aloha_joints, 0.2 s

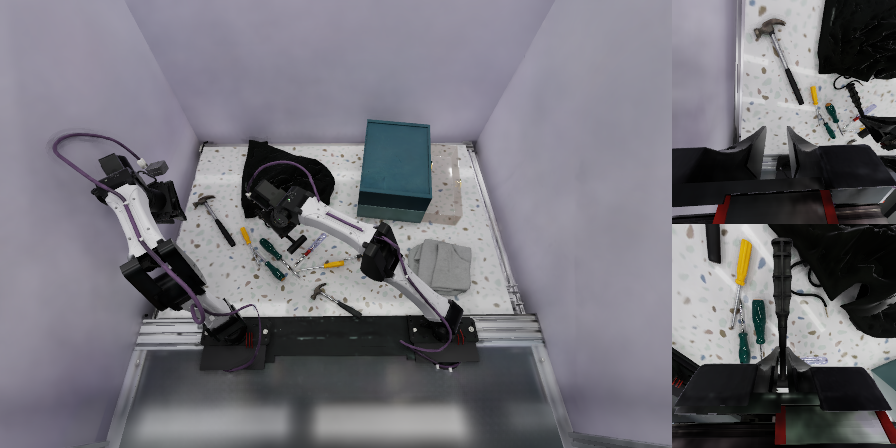R joints 59 147 147 -63 5 10, 292 179 94, 30 35 -89, 75 -66 -1, 11. L joints 36 92 89 -67 16 20, 289 469 195, 43 -3 -90, 19 -97 12, 30. Camera -173 12 964, 49 0 -87, -1 -100 0
[0.623, 1.604, 1.559, -1.164, 0.283, 0.355, 0.35, 1.038, 2.560, 2.568, -1.101, 0.088, 0.168, 0.13]

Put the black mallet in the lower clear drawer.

[0.623, 1.604, 1.559, -1.164, 0.283, 0.355, 0.35, 1.037, 2.370, 2.376, -0.978, 0.109, 0.224, 0.00]
